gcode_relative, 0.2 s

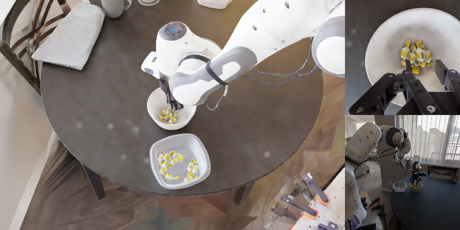R 644 120 81, 1 -1 -100, -91 42 -2, 40. Camera 163 580 1082, 38 -37 -85, -69 -72 0

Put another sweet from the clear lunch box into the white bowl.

G91 G1 X-18.1 Y19.1 Z14.6 A0.1 B0.0 C-1.0 S39.8
